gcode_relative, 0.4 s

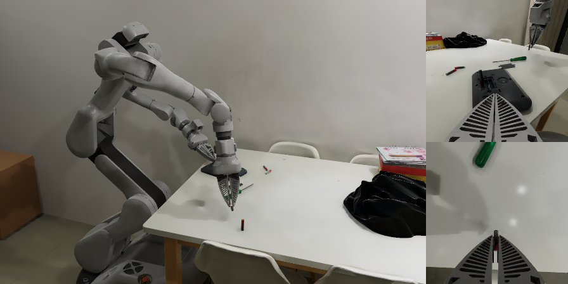R 544 -285 70, 18 -18 -97, 96 22 14, 8. L 312 168 36, 76 -51 -40, -56 -83 -1, 0. Camera 967 -1675 838, -32 89 -34, 94 34 0

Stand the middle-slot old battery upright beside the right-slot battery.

T1 G91 G1 X20.2 Y5.6 Z-3.1 A-15.9 B-1.8 C5.8 S0.0
